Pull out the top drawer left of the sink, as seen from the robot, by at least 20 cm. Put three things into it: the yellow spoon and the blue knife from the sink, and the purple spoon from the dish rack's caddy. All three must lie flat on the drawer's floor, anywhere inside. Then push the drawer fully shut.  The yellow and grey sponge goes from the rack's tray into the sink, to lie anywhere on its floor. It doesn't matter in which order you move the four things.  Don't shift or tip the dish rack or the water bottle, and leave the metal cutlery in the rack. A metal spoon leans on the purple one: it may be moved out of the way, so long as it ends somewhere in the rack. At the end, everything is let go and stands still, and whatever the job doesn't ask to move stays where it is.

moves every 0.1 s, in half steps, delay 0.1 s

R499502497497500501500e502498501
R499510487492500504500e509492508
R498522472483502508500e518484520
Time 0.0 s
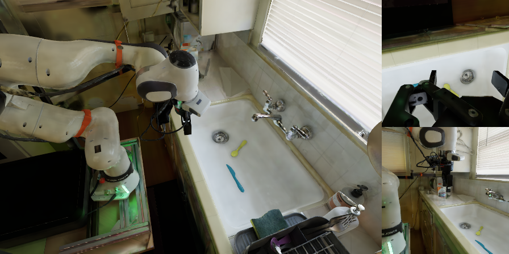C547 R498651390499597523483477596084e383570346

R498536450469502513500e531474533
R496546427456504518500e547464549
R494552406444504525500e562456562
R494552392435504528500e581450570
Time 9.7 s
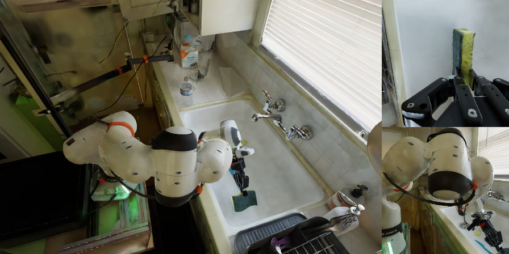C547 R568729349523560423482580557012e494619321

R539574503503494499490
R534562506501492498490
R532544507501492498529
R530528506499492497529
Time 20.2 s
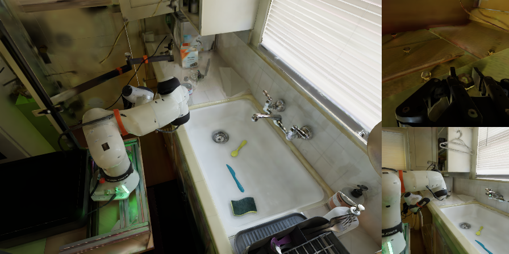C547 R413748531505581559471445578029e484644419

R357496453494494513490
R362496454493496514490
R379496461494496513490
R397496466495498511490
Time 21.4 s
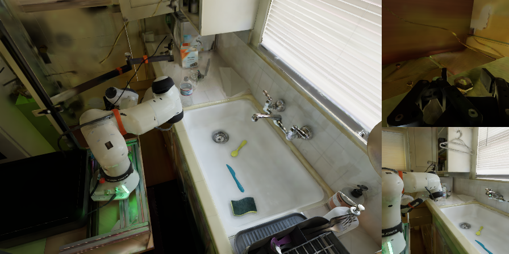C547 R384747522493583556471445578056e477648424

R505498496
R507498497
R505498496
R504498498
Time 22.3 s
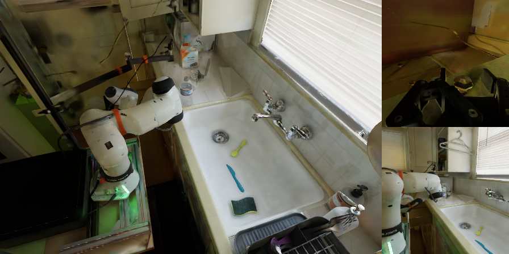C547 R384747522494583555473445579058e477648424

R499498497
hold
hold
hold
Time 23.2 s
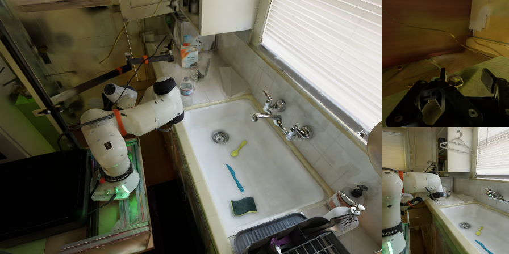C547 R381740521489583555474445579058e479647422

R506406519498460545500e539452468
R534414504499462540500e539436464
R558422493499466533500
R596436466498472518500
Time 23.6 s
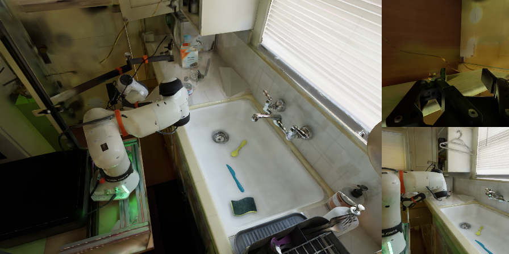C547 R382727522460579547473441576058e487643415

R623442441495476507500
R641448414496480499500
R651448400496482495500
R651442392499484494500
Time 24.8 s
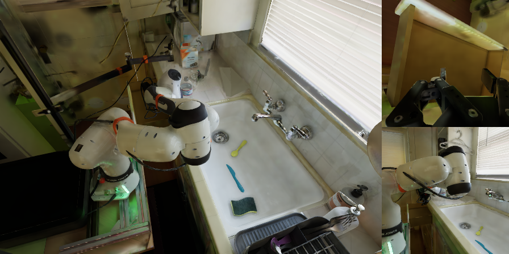C547 R443701486452579538458441569058e505623352

R660462415517468461500e459478368
R658472414517466458500e454486379
R658482414515466460500
R651496410516466462500
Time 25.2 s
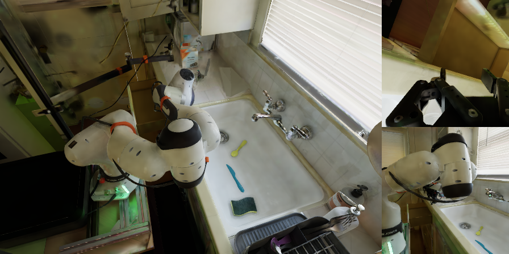C547 R467696472462584538438447557058e499621330

R646506406515468464500
R643520401513468467500
R640528397513470467500
R640534397513470467500e442540414
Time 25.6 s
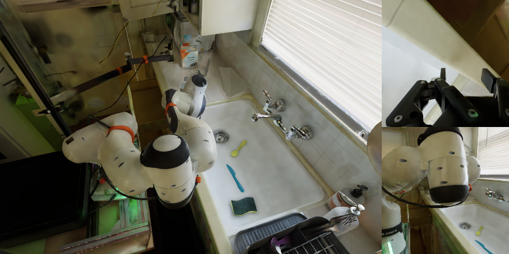C547 R488698456471588537421456544058e491620315

R645542398514470466500e444546423
R648548400514470466500
R651550402514472469500
R657552419511480466500
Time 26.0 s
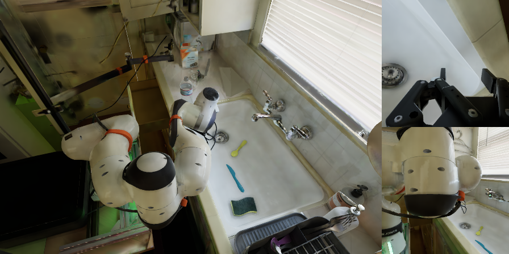C547 R506705438479591537410467530058e482622304

R662552434508488467500
R668554467504502466495
R675556496502514465495
R684558531498528464490
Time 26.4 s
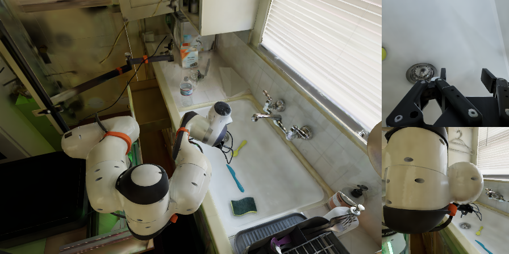C547 R526712426490592537405480526055e478627300

R689562556495540465495e591514591
R691568572494546467493
R692574578495548468500
R684578567496544471500
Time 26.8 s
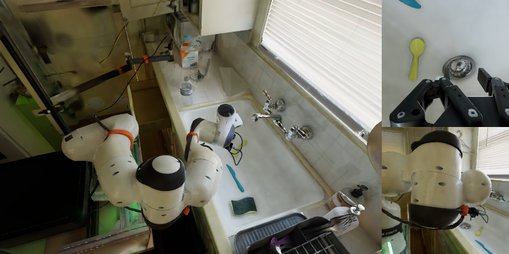C547 R549722431511594533410495544046e488630309

R675582559496540473500
R644572545500532478500
R618560537502524482500e545532584
R580540525505514486500e528520558
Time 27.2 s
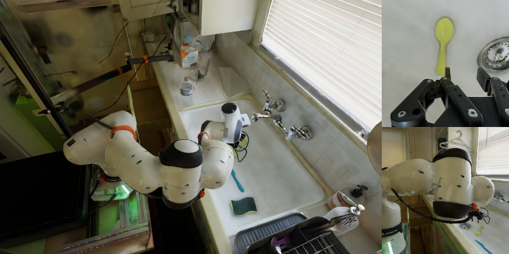C547 R569732438526593525420506560044e498633324

R556524514503508488500
R540510508502504489500
R533504505504502491500
R528504505503500492500
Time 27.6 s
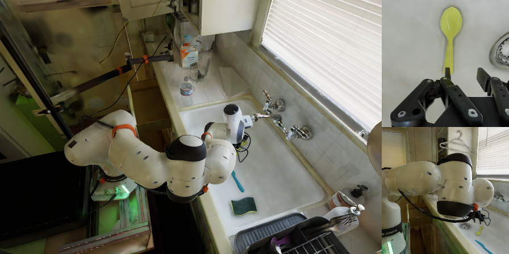C547 R574735440529593524423507564044e501635329

R525504505503500492500
R521504505502500494500
R514504505
R508502506
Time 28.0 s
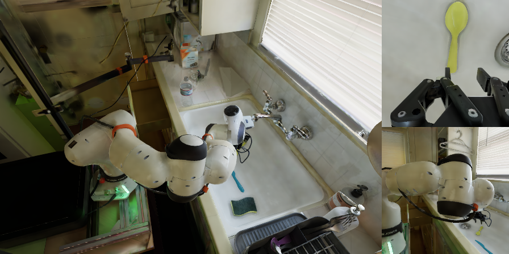C547 R577736440531592525424509564044e501636329

R503500502
hold
hold
hold
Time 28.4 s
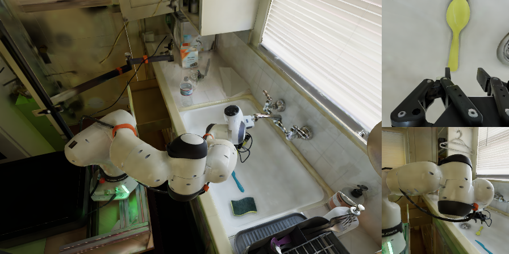C547 R578736441532591525424509564044e502636331

hold
R508518498494500513495
R520536499488500525495
R528550502484500535491
R530556509481498538495
R519560515487498530500e523526583
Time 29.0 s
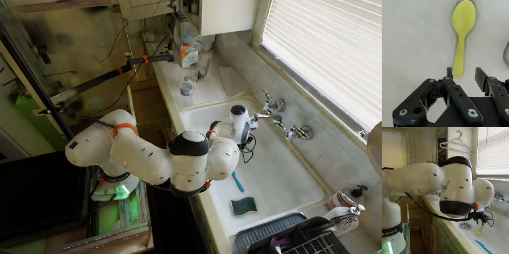C547 R581740439524595520424506565037e503637335

R508564517493498522500e517526567
R502554508495498514500
R496544502498496511500
R493532503500496507500
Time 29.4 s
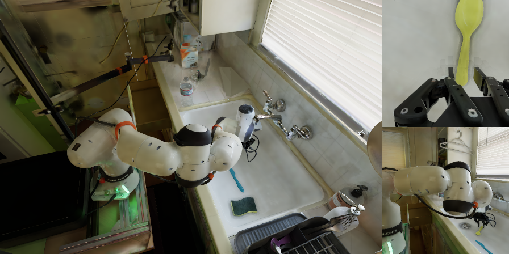C547 R584747441517597515424503565034e506640344

R492526502502496508500e503500517
R491520503503496507500e503494517
R491516503501496506500
R492508502499496504500
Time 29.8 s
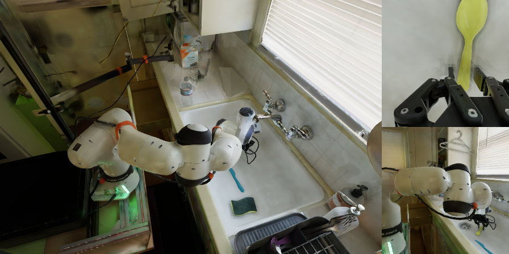C547 R584751441516597516424501566034e506641346

R493502500498496506500
R491498499498496506500
R491498499498494506500
R489498498497494505500
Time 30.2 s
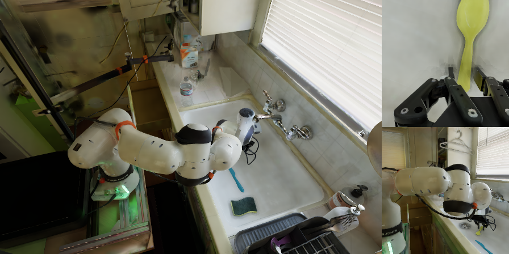C547 R584752441516597517425501566034e506641346

R488498499497496505500
R491498499498496503465
R495496497496498502465
R496496495497498501468
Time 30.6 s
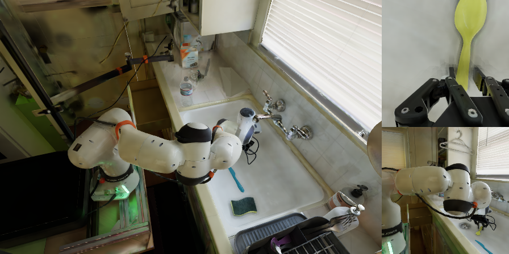C547 R583751442514598517423500564027e506641347

R496500495497500501478
R495502497499500502482e501490506
R494502498499500502482e501492503
R496482499500498500482
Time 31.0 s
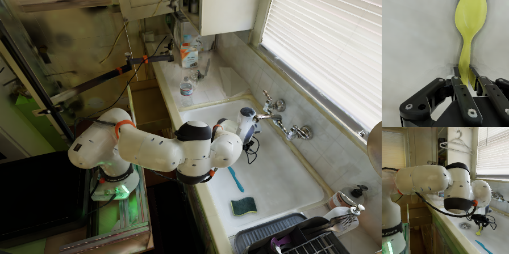C547 R583751441514598516423500564018e506639347

R494464501
R468448505502482501490
R441436508502468501490
R414432509502456501490
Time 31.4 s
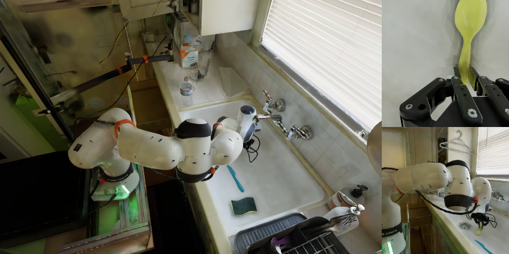C547 R583748442514598516420501561018e506636347

R400432504501450503490
R408442500501456503490
R423452496501464503490
R450464495499476502490
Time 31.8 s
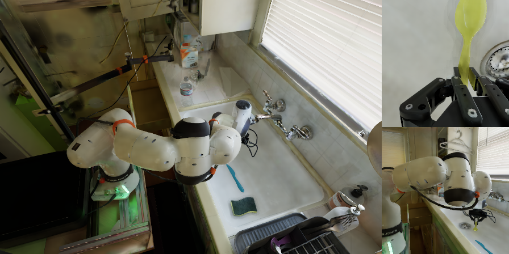C547 R571740444509598519409501541018e505630342

R470474494499486502490
R485480497500494500490
R491482499
R496482499
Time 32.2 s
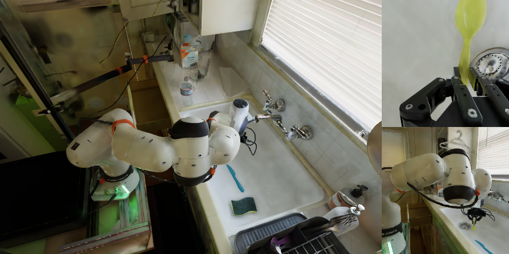C547 R567738444508598519406501534018e504628340

R497482498
R499484497
R499490497
R500496500
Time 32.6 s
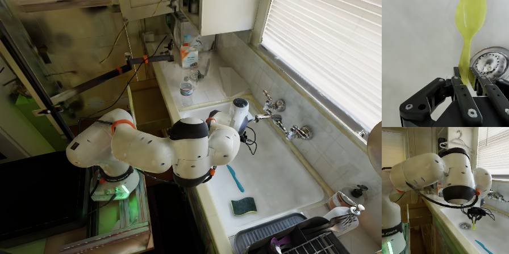C547 R566736444507598519406500534018e504627339

hold
hold
hold
hold
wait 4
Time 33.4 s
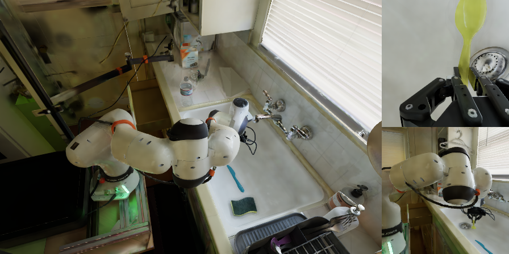C547 R566736443507598519406500534018e504627338

hold
R486490493504490498490
R469476486508482496490
R438452470514464490490
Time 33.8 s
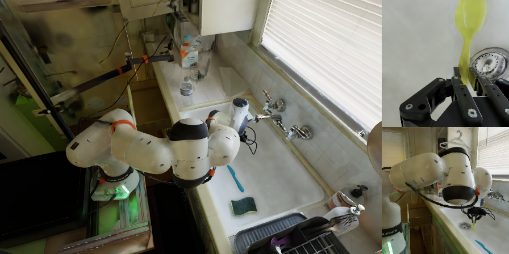C547 R566736443508598520405501532018e503627336

R412432455522450486490
R392416441528440480490
R378406434532434478490
R369402433532430478490
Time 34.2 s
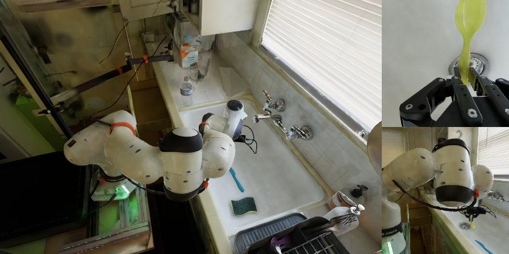C547 R556728439508595530400505508018e497624324

R365400435533428477490
R364400451532432478490
R364400465531436480490
R368402492528446483490e393500412
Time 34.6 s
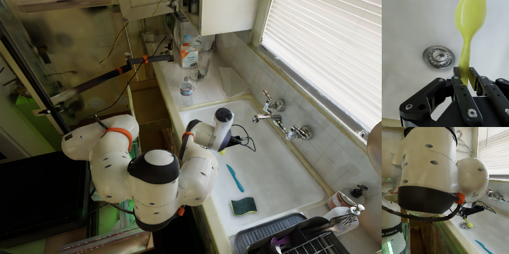C547 R538715428504590544405517473018e481621304

R369404515526454486490e406508431
R370410545524464490490
R369416563521470495490
R371422586518480498490
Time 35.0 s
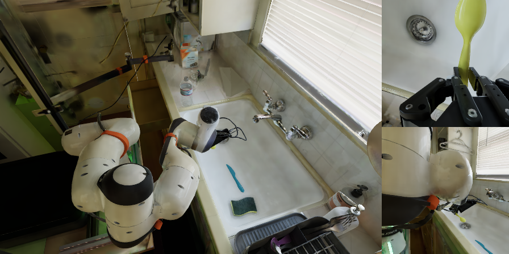C547 R518704429500586552415527454018e469620294

R374426603514488500490
R378428615512496501490
R382430627510502500490
R382434630510504500490e583474576
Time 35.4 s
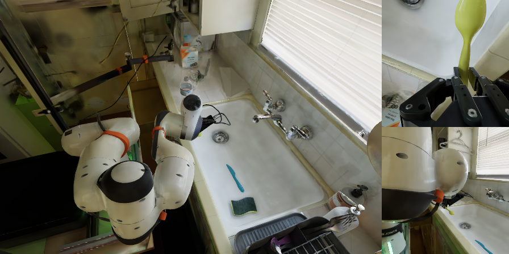C547 R497695442495584554420529448018e472618297

R383438629509504501490e589468593
R384452624505508506490
R383462619503510509490
R382484613496516517490
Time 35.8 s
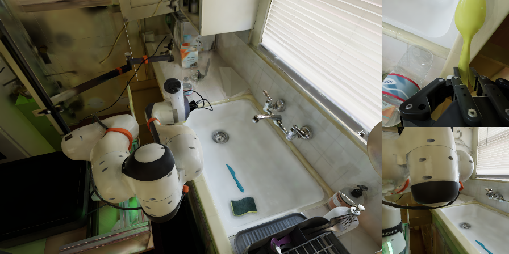C547 R476688461493583556419528449017e485617310

R383500611493522522490
R388522610489526527490
R388536610489528531490e574518676
R398562610486526534490e562544678
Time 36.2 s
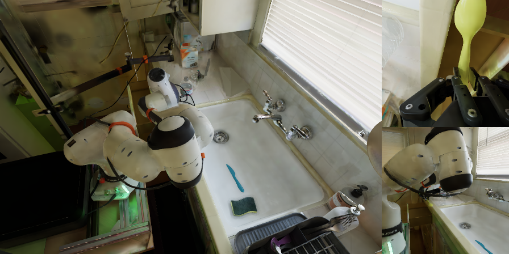C547 R455690475488584552412516455017e498615332

R406578610486524534490
R416598612486520534490
R421614613487514533490
R422626607484510528490
